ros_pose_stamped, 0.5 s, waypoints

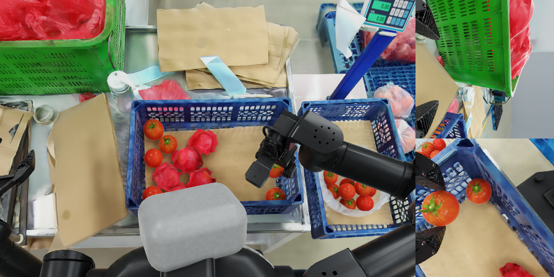R 338 -232 378, -3 -9 -100, 59 80 -9, 57. L 377 455 509, 90 -34 -26, -35 -94 1, 92. Camera 12 -26 1397, 38 -1 -92, -2 -100 1
right_pose: {position: {x: 0.3375, y: -0.2316, z: 0.3776}, orientation: {x: -0.311, y: -0.949, z: 0.046, w: 0.003}}
right_gripper: {position: 0.0568}
left_pose: {position: {x: 0.3765, y: 0.4547, z: 0.5093}, orientation: {x: 0.780, y: -0.139, z: 0.599, w: 0.114}}
left_gripper: {position: 0.0924}

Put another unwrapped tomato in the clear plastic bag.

right_pose: {position: {x: 0.3532, y: -0.2912, z: 0.4448}, orientation: {x: -0.364, y: -0.930, z: 0.050, w: -0.019}}
right_gripper: {position: 0.0534}
